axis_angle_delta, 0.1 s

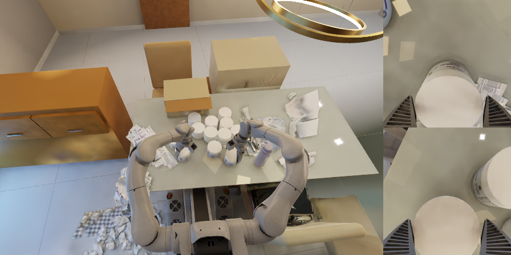R 516 -246 74, -7 14 -99, 92 39 0, 119. L 582 101 76, 12 13 -98, -73 68 0, 119. Camera -80 48 1338, 56 -2 -83, -7 -100 -2

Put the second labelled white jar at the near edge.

right position: 0.1 0.1 0.2; rotation: 0.51 -0.84 -0.19 0.2; gripper: 12.0
left position: 0.0 0.0 0.0; rotation: 0.42 -0.71 -0.57 0.1; gripper: 12.0
